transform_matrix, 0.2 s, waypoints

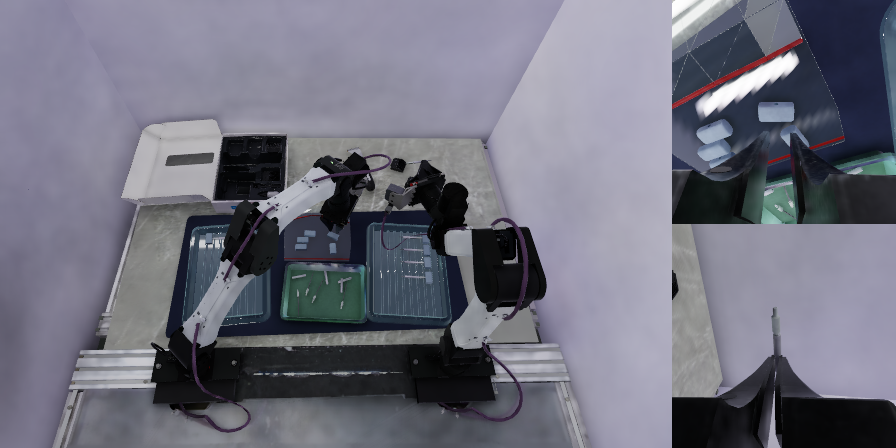R 472 -262 193, 93 36 -7, 7 0 100, 4. L 363 -28 56, 17 -9 -98, -49 -87 0, 17. Camera -177 2 965, 52 -3 -86, -2 -100 3
right matrix: -0.359 0.070 0.931 0.472 0.933 0.004 0.360 -0.262 0.022 0.998 -0.067 0.193; gripper: 0.004
left matrix: 0.858 -0.486 0.165 0.363 -0.477 -0.874 -0.092 -0.028 0.189 0.000 -0.982 0.056; gripper: 0.017

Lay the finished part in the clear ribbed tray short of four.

right gripper: 0.000
left matrix: 0.861 -0.480 0.167 0.364 -0.471 -0.877 -0.092 -0.028 0.191 0.000 -0.982 0.055; gripper: 0.050
